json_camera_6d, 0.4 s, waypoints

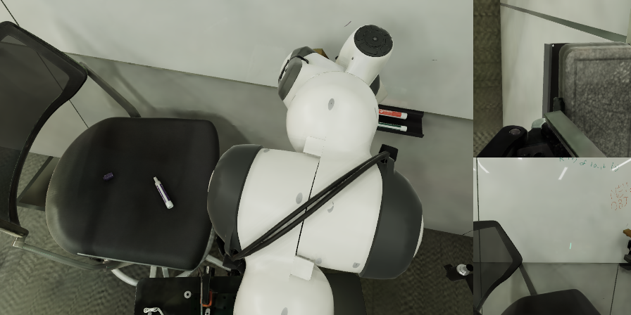R 268 -156 983, 6 16 98, 16 -98 15, 47. Camera 992, 1 -46 -89
{"arm": {"position": [0.268, -0.156, 0.983], "rotation": [-0.985, -0.147, 0.088, 0.159, -0.976, 0.149], "gripper": 0.047}}

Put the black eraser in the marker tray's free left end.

{"arm": {"position": [0.286, -0.154, 0.985], "rotation": [-0.979, -0.184, 0.083, 0.194, -0.973, 0.122], "gripper": 0.007}}
